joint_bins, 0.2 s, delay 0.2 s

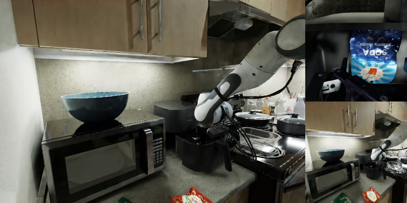R joints -22 38 8 -103 -6 147 -8, 657 -169 48, 10 -1 -99, 4 100 0, 88. Camera 167 500 468, 81 -57 -15, -58 -81 -3

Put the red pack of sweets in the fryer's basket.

126 117 129 125 130 120 127 254
